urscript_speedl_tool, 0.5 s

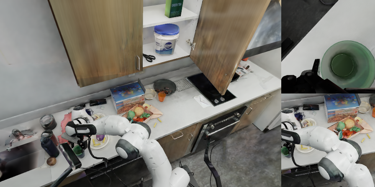R -462 1160 585, -15 91 -39, -92 2 40, 88. Camera 1251, 0 70 71, 100 0 0

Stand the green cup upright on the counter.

speedl(in_tool([-0.001, 0.000, 0.000, 0.00, 0.00, 0.00]), a=5)
rq_move(1)
